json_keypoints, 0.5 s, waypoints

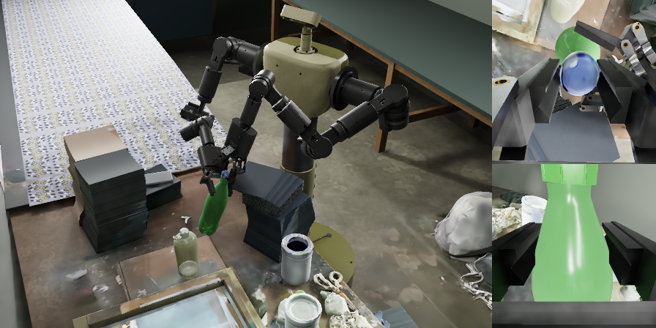R 518 49 310, 54 80 -26, 84 -47 28, 51. L 499 60 382, 18 -24 -95, -9 -97 23, 32. Camera 1502 1047 1385, -61 -55 -56, -67 74 0
{"right": {"points": [453.0, -47.1, 340.6, 487.8, 65.9, 299.6, 547.5, 32.3, 319.7]}, "left": {"points": [476.7, 89.1, 496.1, 496.3, 34.8, 387.7, 500.8, 85.2, 375.8]}}

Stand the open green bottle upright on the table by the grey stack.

{"right": {"points": [452.4, -44.5, 347.0, 504.5, 59.4, 313.4, 529.9, 45.1, 322.3]}, "left": {"points": [473.7, 95.4, 518.6, 494.3, 56.5, 406.5, 496.0, 75.9, 401.8]}}
